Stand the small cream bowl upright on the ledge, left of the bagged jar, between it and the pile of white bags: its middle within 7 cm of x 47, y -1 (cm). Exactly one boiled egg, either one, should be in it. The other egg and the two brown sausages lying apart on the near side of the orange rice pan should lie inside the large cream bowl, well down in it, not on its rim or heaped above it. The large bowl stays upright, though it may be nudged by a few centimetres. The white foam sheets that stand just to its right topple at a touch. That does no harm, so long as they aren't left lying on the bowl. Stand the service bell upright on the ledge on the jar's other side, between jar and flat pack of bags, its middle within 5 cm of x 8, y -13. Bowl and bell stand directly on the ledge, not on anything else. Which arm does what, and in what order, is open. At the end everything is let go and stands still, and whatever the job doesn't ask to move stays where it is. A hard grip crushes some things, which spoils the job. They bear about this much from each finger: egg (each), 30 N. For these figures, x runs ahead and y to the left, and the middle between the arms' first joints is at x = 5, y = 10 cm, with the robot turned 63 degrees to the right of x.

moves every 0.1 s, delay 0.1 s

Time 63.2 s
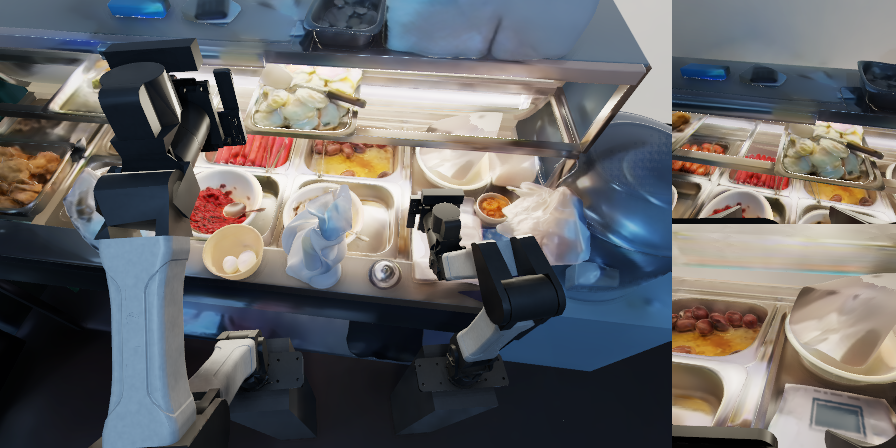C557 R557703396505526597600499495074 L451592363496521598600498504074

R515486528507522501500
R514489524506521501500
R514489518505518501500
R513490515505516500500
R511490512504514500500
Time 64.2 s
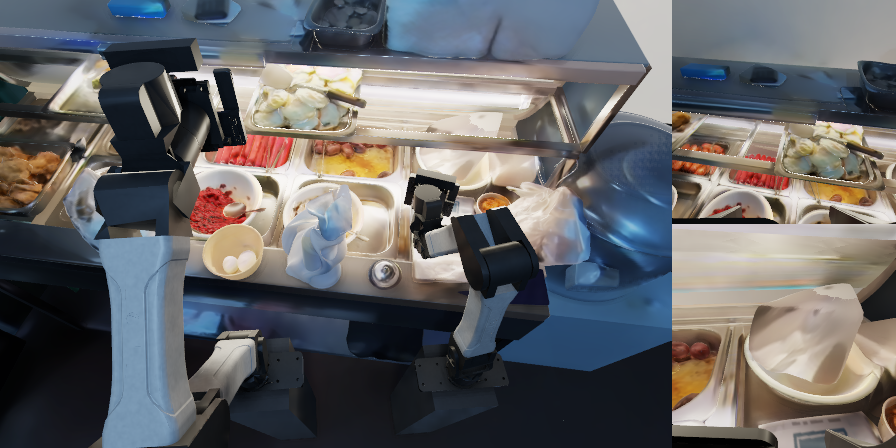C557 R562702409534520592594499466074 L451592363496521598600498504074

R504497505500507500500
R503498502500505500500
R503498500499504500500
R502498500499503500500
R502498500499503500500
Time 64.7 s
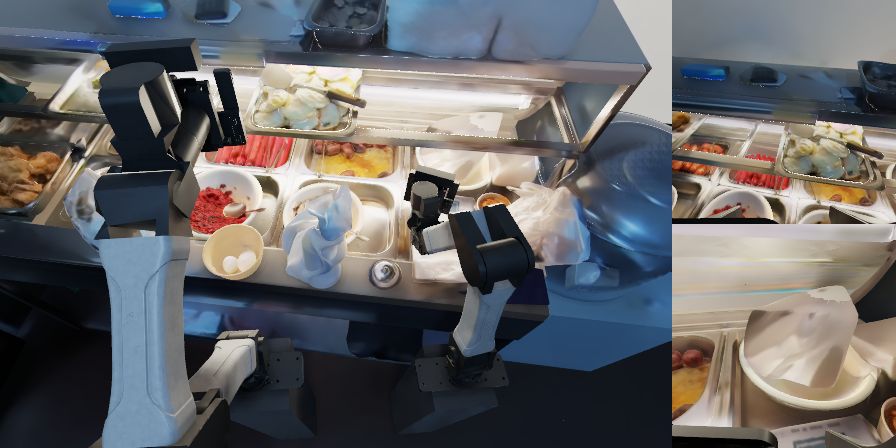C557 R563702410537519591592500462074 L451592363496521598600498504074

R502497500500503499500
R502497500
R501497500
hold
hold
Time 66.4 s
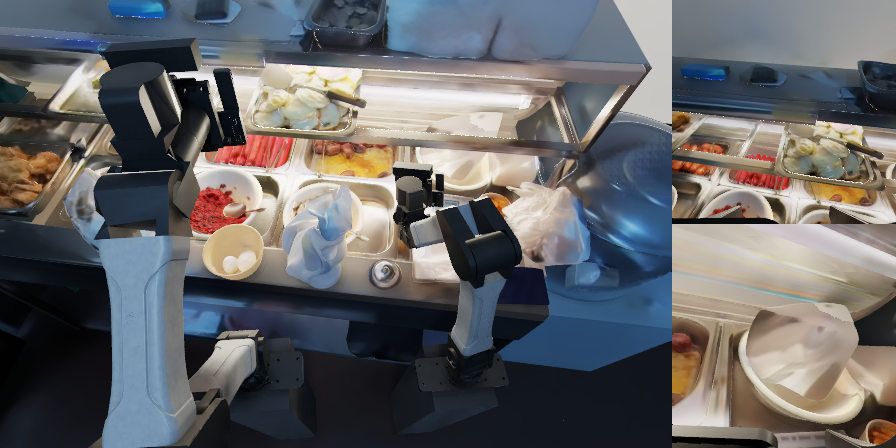C557 R560700413544516588587470462074 L451592363496521598600498504074

R504491504495502479500
R504491503496502482500
R503491503497502484500
R501492504497502484500
R500493505496501485500
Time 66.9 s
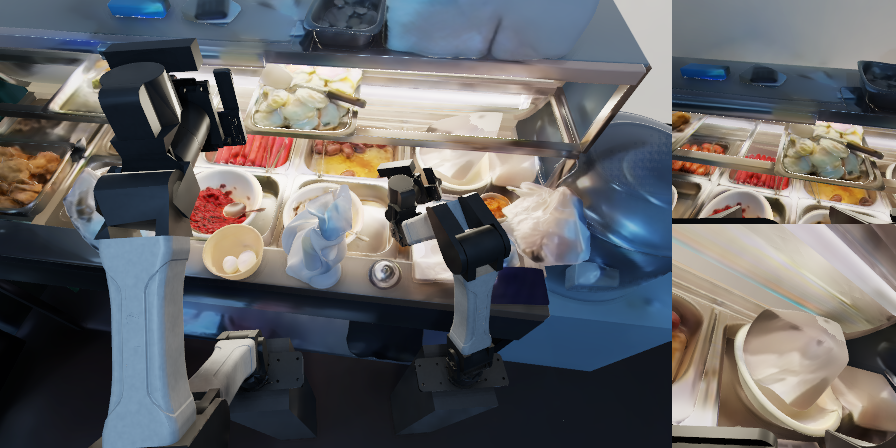C557 R560699414548512587577446465074 L451593363496521598600498504074

R500494505496501485500
R500493505496501485500
R498492508494502482500
R496491512492503478500
R493490517489505477500
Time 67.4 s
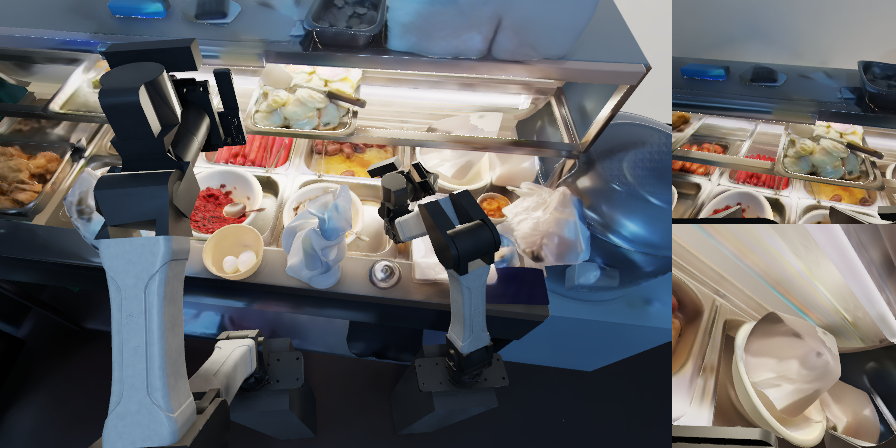C557 R558698417550509586564430469074 L451593363496521598600498504074

R492490520487507476500
R492491522485508476500
R493495522481509476500
R493500522478510476500
R493504521476511476500
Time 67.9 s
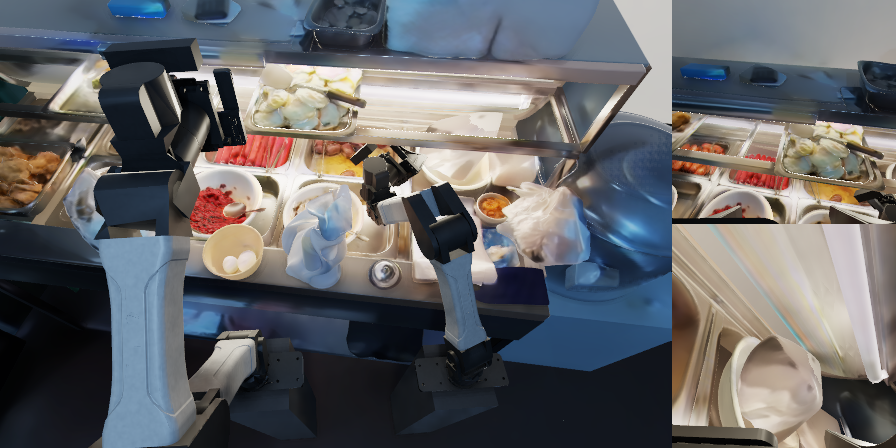C557 R552692428558503582542413474074 L451593363496521598600498504074

R497507512480508481500
R498510509480508483500
R499510508481507484500
R497508512483507485500
R498508507487505488500
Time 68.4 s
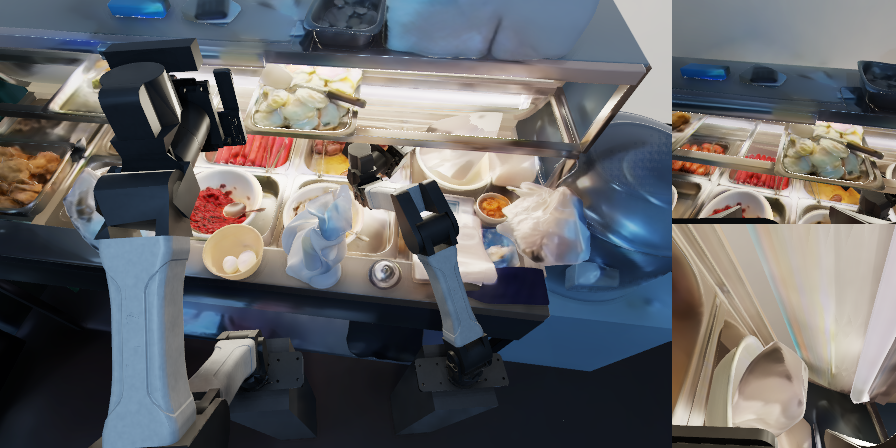C557 R549691436566504575522403486074 L451593363496521598600498504074

R499509505488504490500
R499509504489504491500
R498508506489504491500
R498508507490503492500
R498509505490503493500
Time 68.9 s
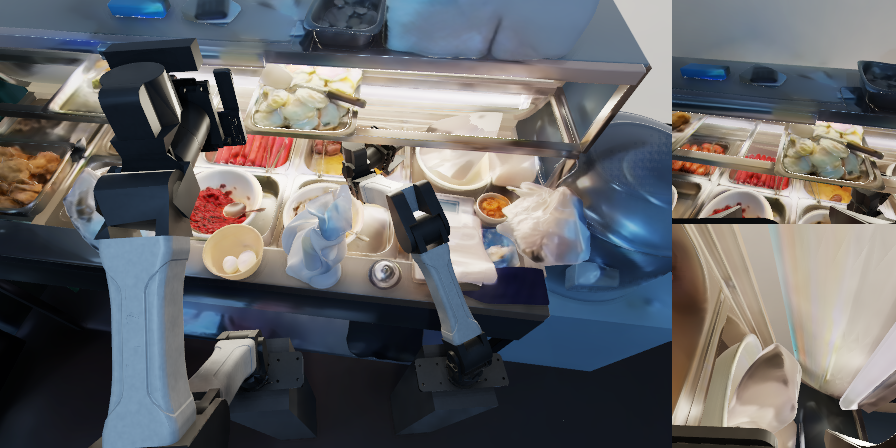C557 R547691439570504571512401494074 L451593363496521598600498504074

R498509505491502493500
R498509505491503493500
R499509503492502494500
R500510501493501495500
R501510499494501496500
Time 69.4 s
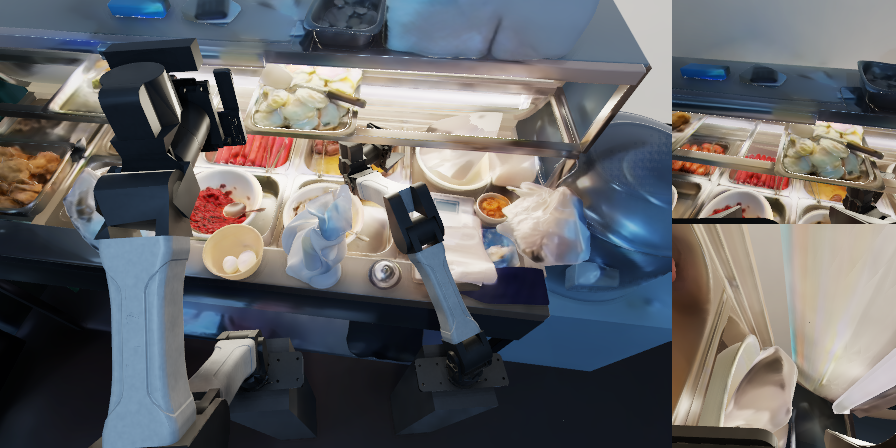C557 R546690442572504569506400500074 L451593363496521598600498504074

R501509499496500497500
R501509500496500498500
R501510500497500498500
R501510500497500498500
R501508500
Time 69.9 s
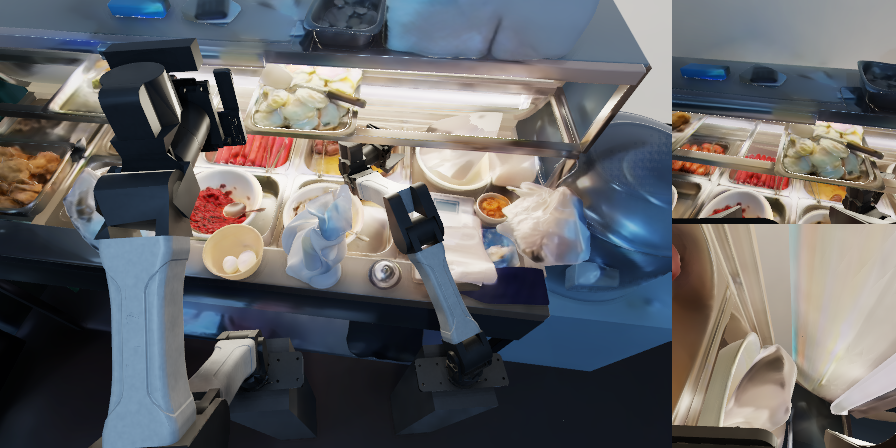C557 R546691442573505569504400503074 L451593363496521598600498504074

R501504500
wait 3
R502499503501499501500
R503500506501498501500
R507501514500495502500
R509502522500492503500
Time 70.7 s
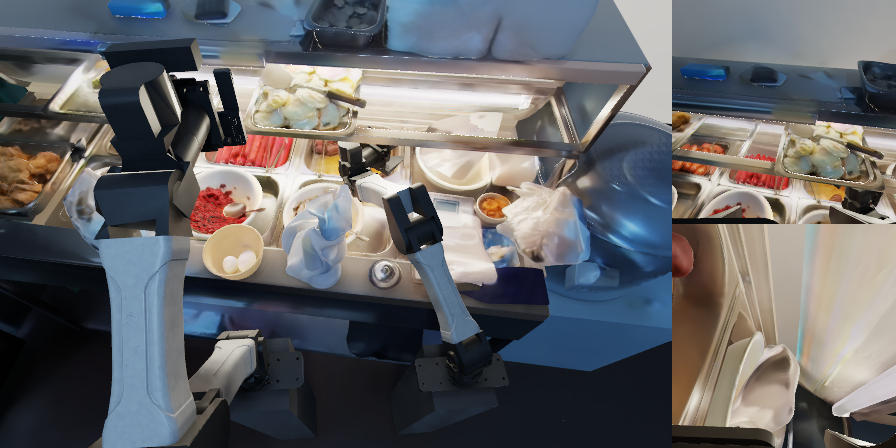C557 R546693442573505569502400505074 L451593363496521598600498504074

R513504531499489504500
R519505538498487505500
R521506541497486505500
R519508541497485506500
R515508541497484506500
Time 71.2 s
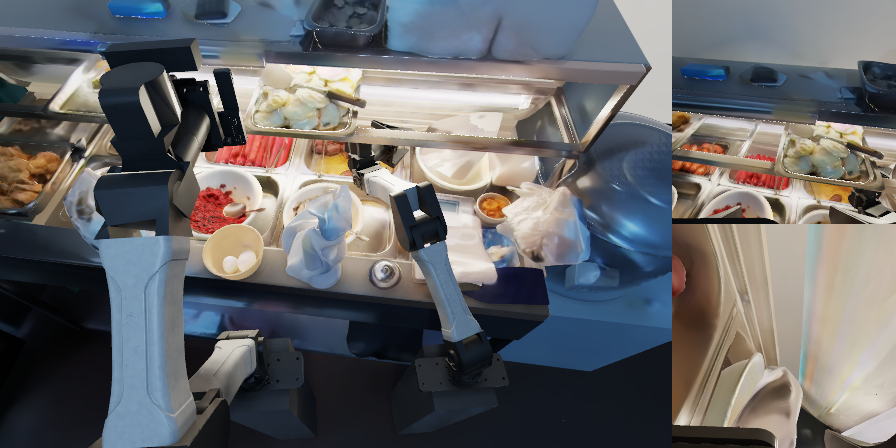C557 R552693452565508576505400507074 L451593363496521598600498504074

R511508539496483505500
R506507529497486504500
R505506526497488504500
R504505524497489504500
R504503524497490504500
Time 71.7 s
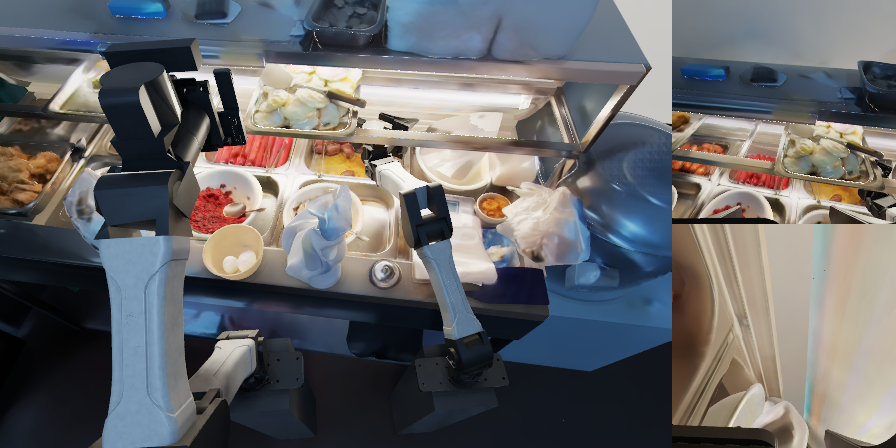C557 R556695463554513583507401511074 L451593363496521598600498504074

R506503518497492503500
R507504515497493503500
R506505513497494503500
R506506513497494503500
R506505513497494502500
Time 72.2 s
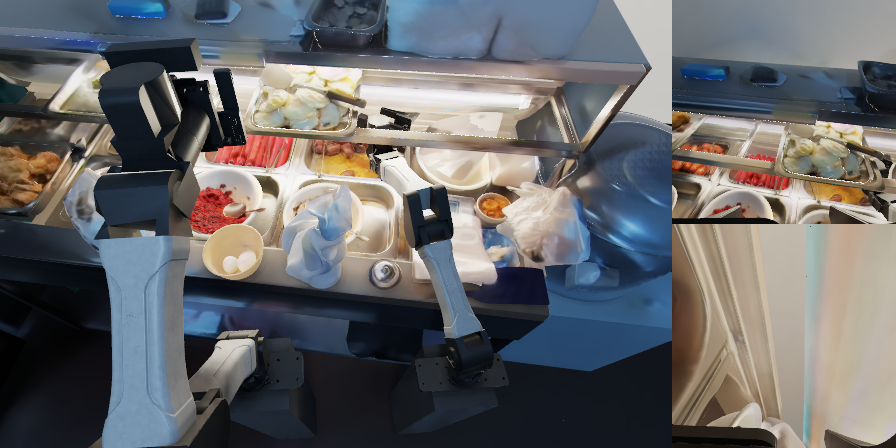C557 R557694468547515587508401513074 L451593363496521598600498504074

R505505511497495502500
R506504510498495502500
R506504510498495502500
R505504508498496502500
R504503506498497502500
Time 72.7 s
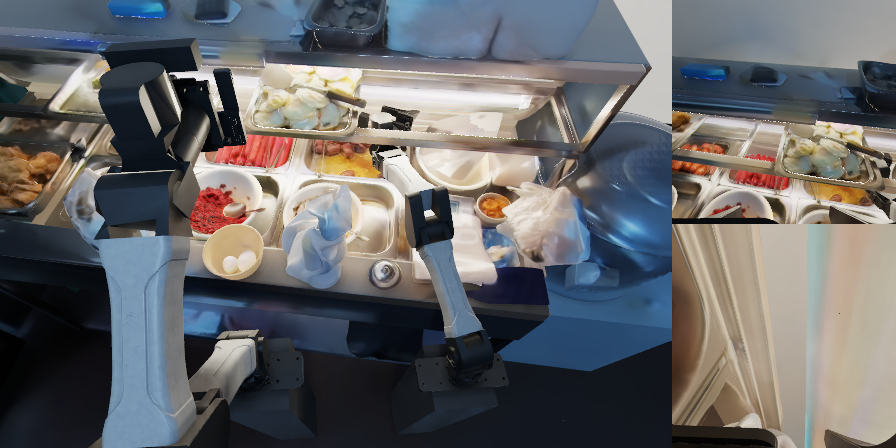C557 R557695471543517588509401514074 L451593363496521598600498504074

R504503504498498502500
R504503504
R504502504
R504502503
R504503502
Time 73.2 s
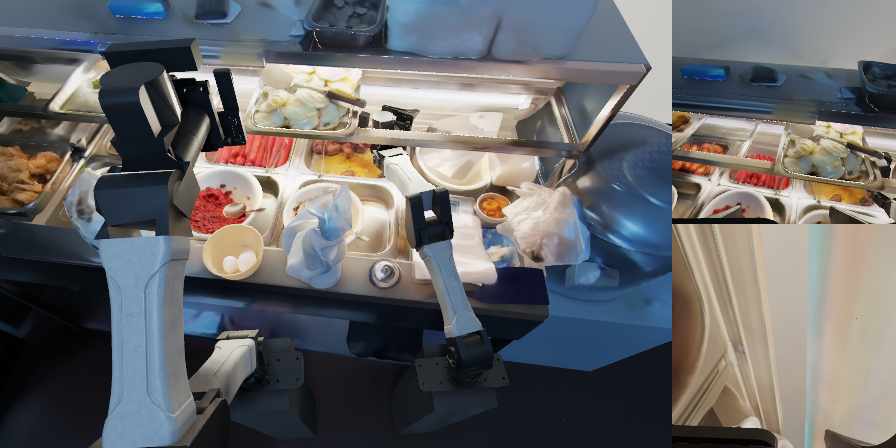C557 R557695472542518589509402516074 L451593363496521598600498504074

R503502501
hold
hold
R498499500
R499498500
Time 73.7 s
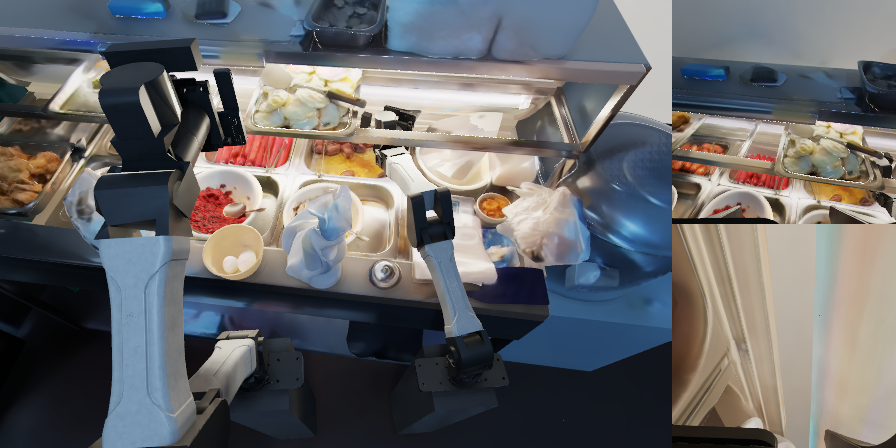C557 R559696472541520589510402517074 L451593363496521598600498504074

R499498500
R499498500
R499498500
R499498500
R499498500
R499498500
R500499499501501500500
R502500497501503500500
R506501493500506500500
R509503490500509501500
R513504485500512501500
R515505482500515501500
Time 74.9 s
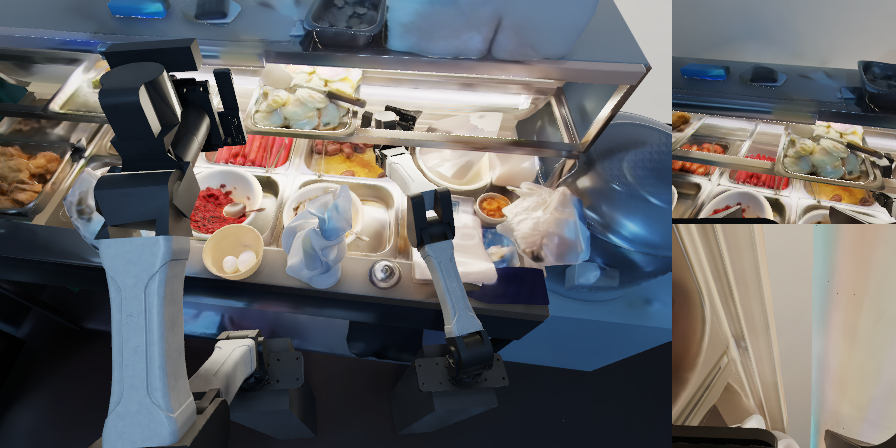C557 R560696471544520588512402516074 L451593363496521598600498504074

R516506481500516501500
R517506480499516501500
R516504480500515501500
R515504480501515500500
R514502481502515500500
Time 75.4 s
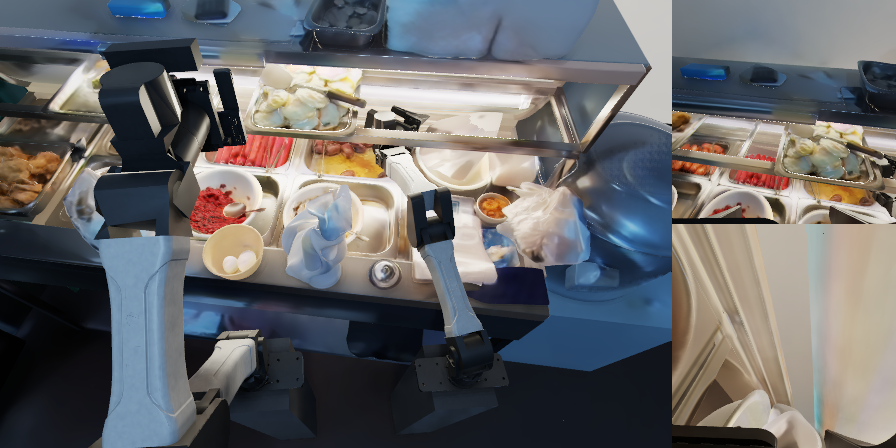C557 R564696467556519581516402512074 L451593363496521598600498504074

R514502481502514500500
R514501482502514499500
R514500482501514499500
R514499481501514498500
R514499481502514498500
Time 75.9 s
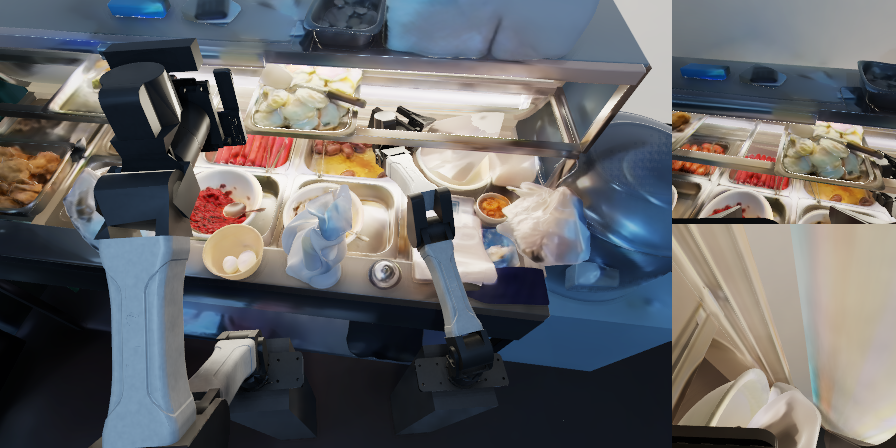C557 R568695462566516573518402506074 L451593363496521598600498504074

R514499482502513498500
R513499483502512498500
R512500485502511498500
R512500485502511498500
R512499485502511498500
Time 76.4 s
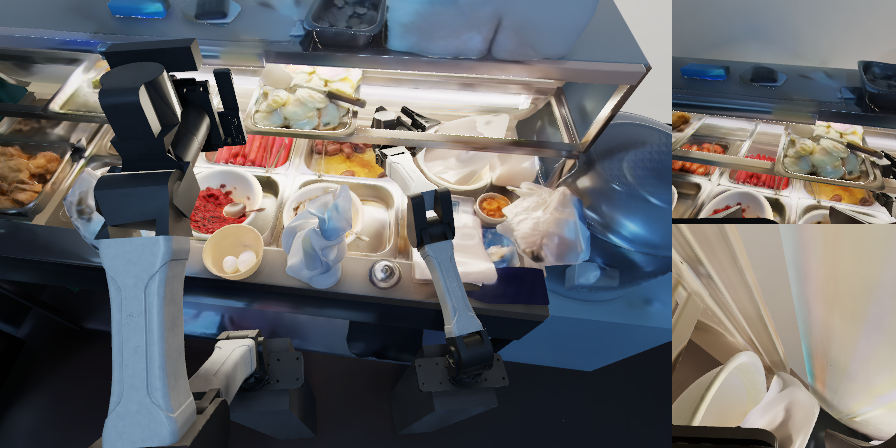C557 R571694459573514567517401502074 L451593363496521598600498504074

R512499486502510499500
R511499486502510499500
R511499487502509499500
R510499489501508498500
R510500490501507498500
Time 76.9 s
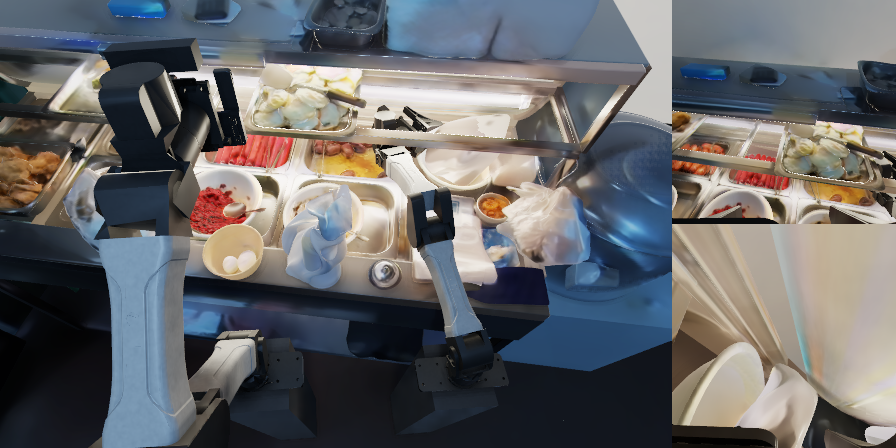C557 R572693457577512563517401499074 L451593363496521598600498504074

R509500491501506498500
R509500492500506499500
R508501492500505499500
R508501493499505499500
R508501493499505499500
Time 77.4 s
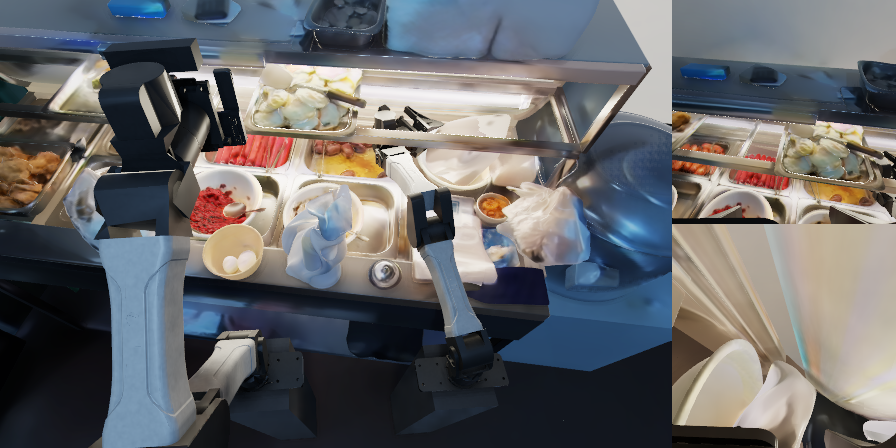C557 R572693456578511561516401497074 L451593363496521598600498504074

R507501495499504499500
R505502497
R503502498
R500502500
R499503500
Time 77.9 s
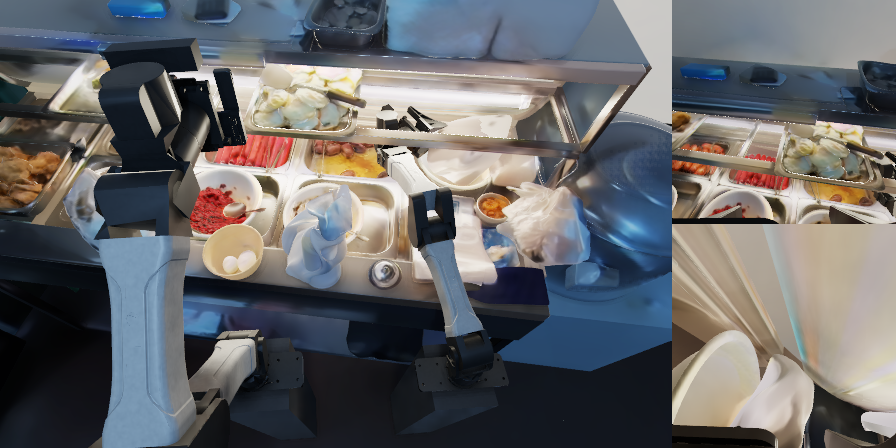C557 R574693454581510558515401497074 L451593363496521598600498504074

R499502501
R499503501
R499502501
R499502501
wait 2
R499498501
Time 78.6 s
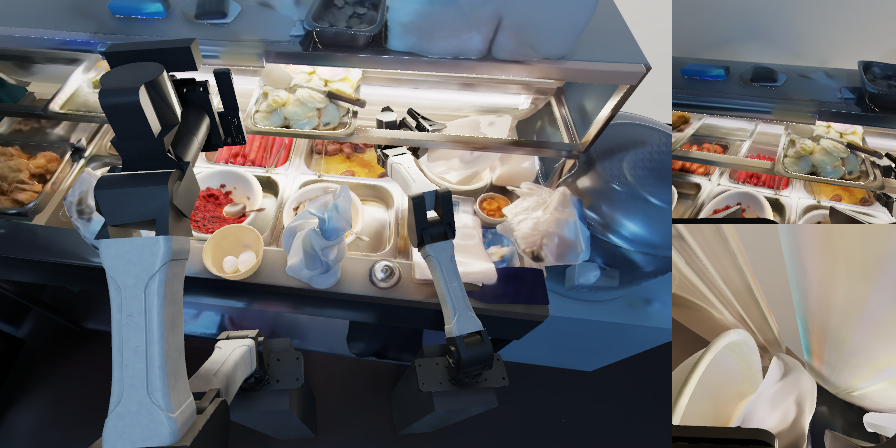C557 R574694454581511558515401498074 L451593363496521598600498504074

R499497501
R499498500503499501500
R500498500504500502500
R500498499506500503500
R501497498508500504500
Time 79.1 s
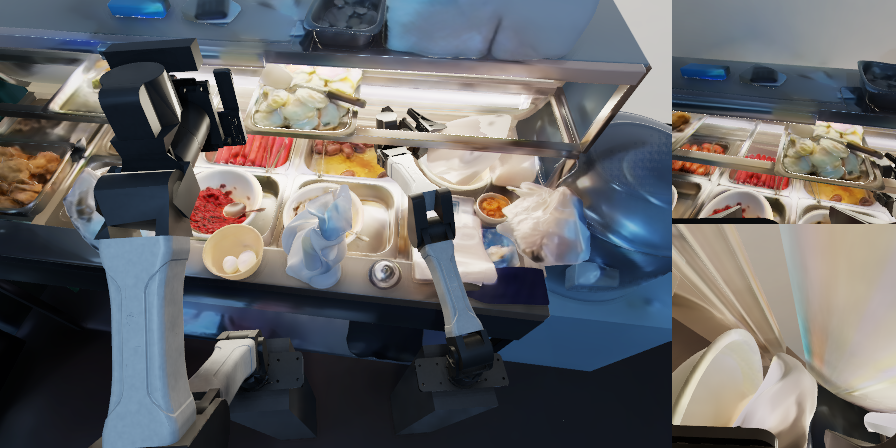C557 R574694454581511558515401498074 L451593363496521598600498504074

R501497498508500505500
R501492498508500505500
R502485499509500504500
R501483499507500503500
R501483500507499503500
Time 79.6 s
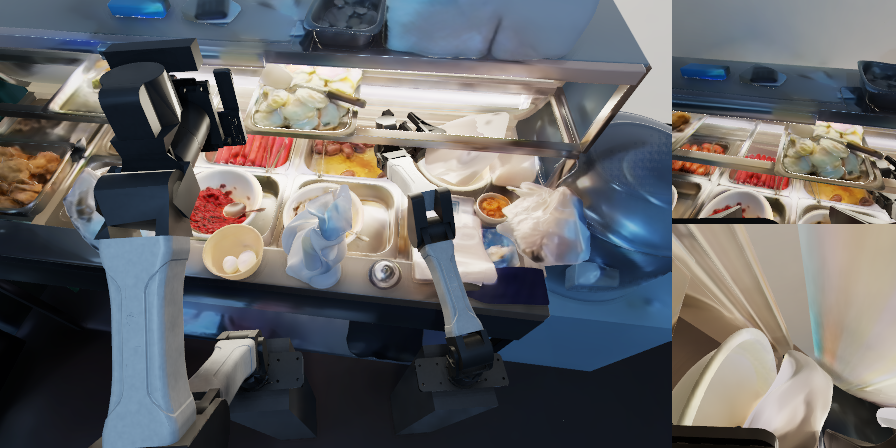C557 R574698454581512557518402495074 L451593363496521598600498504074

R501483500506499503500
R501483500506499503500
R501483501505499502500
R500484502504499501500
R499485502503499501500
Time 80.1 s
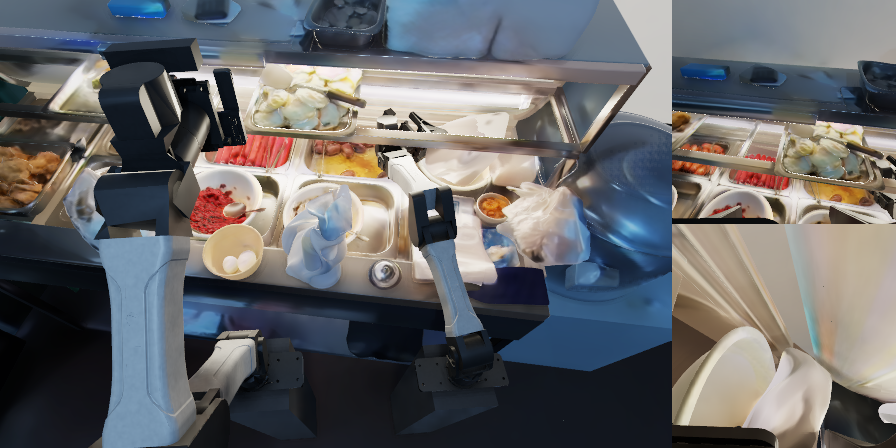C557 R575697453581512557520402492074 L451593363496521598600498504074

R499487502503499500500
R498489501
R498492501
R498497501
hold
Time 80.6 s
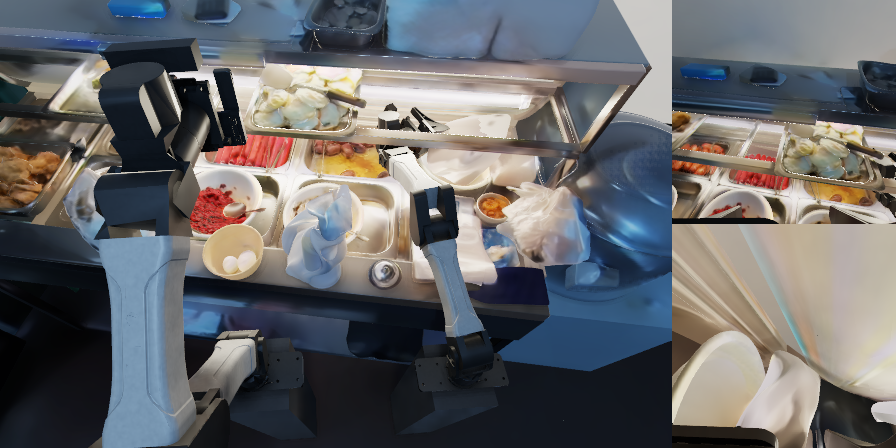C557 R575693454581511558521403488074 L451593363496521598600498504074

R498502500
R499502500
R499502500
R499503500
R498503500
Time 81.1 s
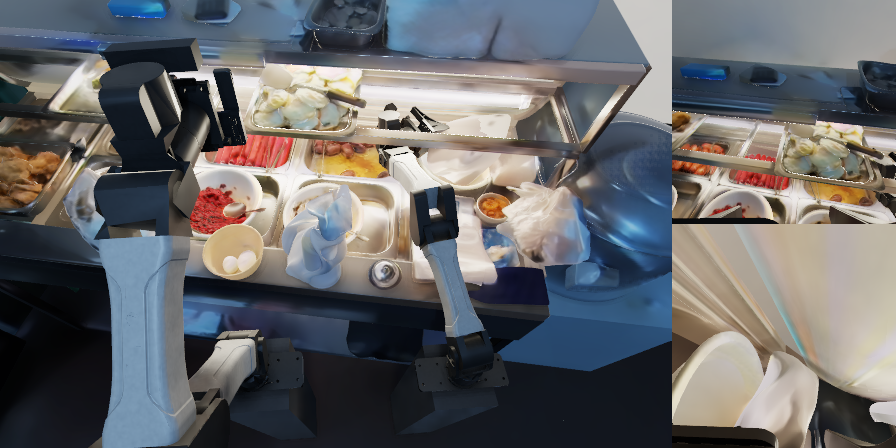C557 R575693454581510558521403488074 L451593363496521598600498504074

R499503500
R499503500
R499503500
R499503500499500500495
R499503500499500500495
R500503500499500500491
R500503500499500500491
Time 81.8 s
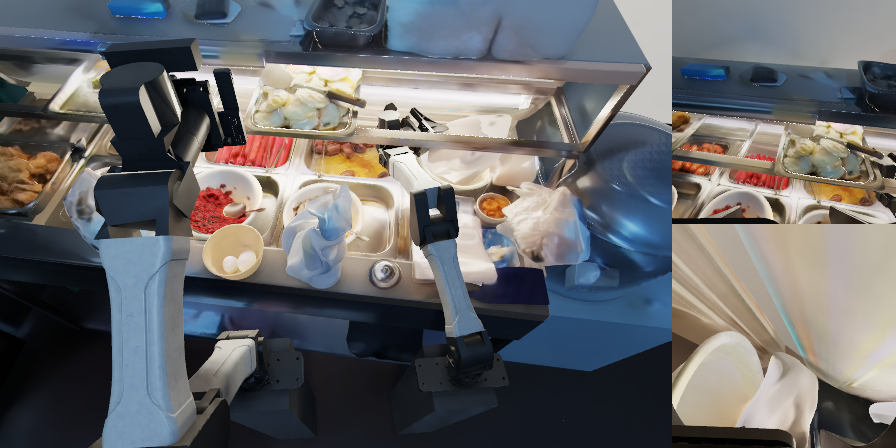C557 R575693454581510558521403488066 L451593363496521598600498504074

R500503500499500500491
R500503500499500500491
R500503500499500500495
R500503500499500500491
R500502499499500500491
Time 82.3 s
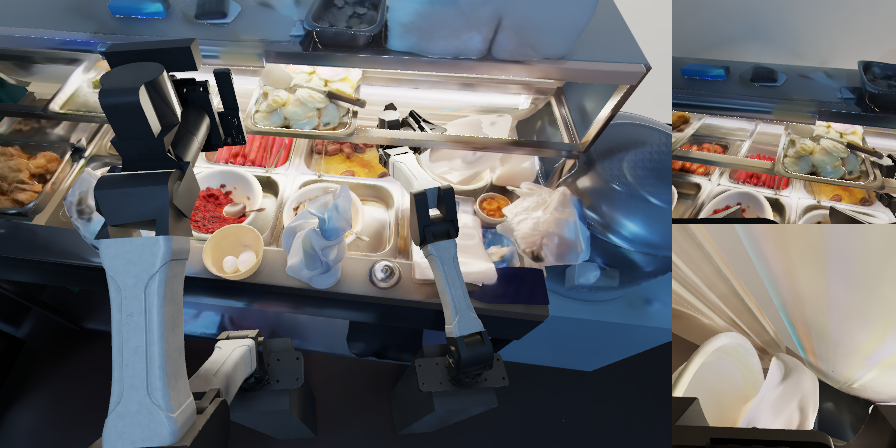C557 R575693454581510558521403488047 L451593363496521598600498504074

R500502499500500500495
R500502499500500500491
R501502499500501500491
R501502499500501500495
R500502499500501500491
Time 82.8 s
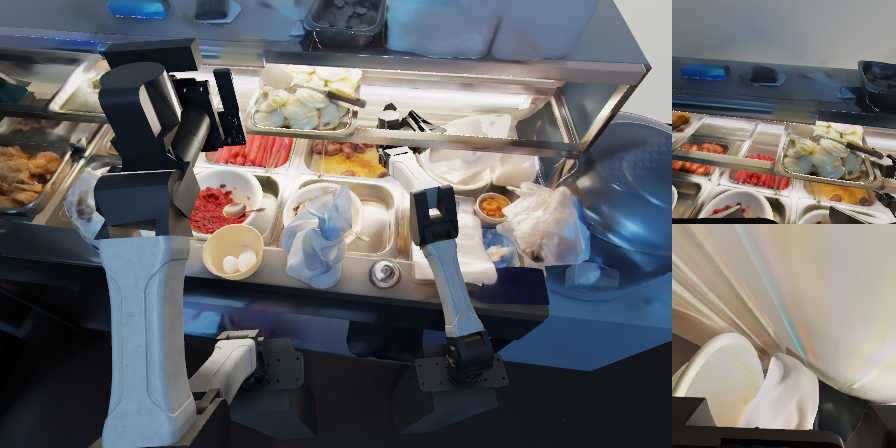C557 R575693454580510559521403489041 L451593363496521598600498504074

R500502499499500500495
R501502499499500500495
R501502499499501500495
R501502499499501500505
R501502499
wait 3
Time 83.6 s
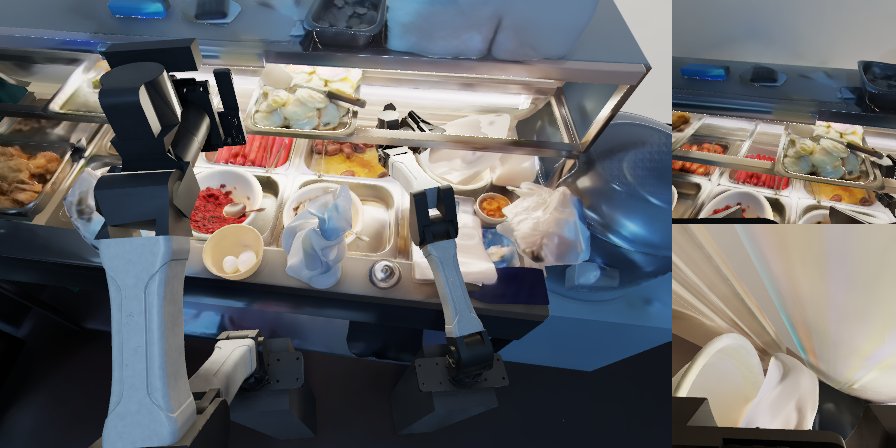C557 R575693454580511559521403488040 L451593363496521598600498504074

hold
hold
hold
hold
hold
